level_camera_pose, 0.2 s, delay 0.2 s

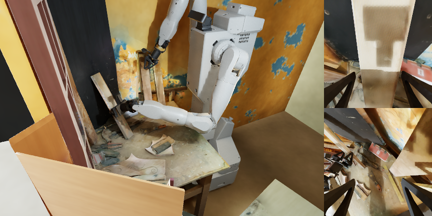R -110 569 1364, -56 80 -20, 26 40 88, 90. L -320 759 1095, -76 46 46, 52 0 86, 87. Camera 981, 0 56 83, 100 0 0
R472642591444580480526540588090 L420690524424546546552500586087

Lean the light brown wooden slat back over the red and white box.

L420689524424546546552501586066
